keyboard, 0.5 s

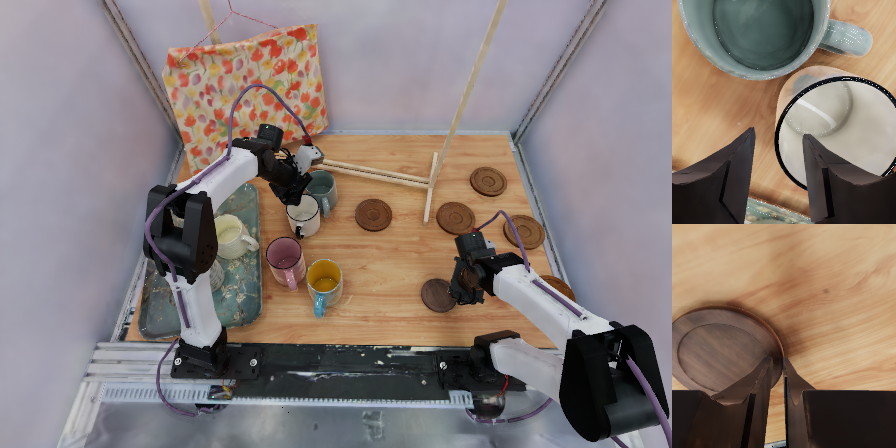R 293 833 280, 10 96 28, 93 1 -35, 10. L -124 756 540, 46 85 26, 52 -2 -86, 38. Camera 856, -1 86 51, 100 2 0

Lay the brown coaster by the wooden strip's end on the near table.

R> r4 s1 z14 L> f9 s1 x1
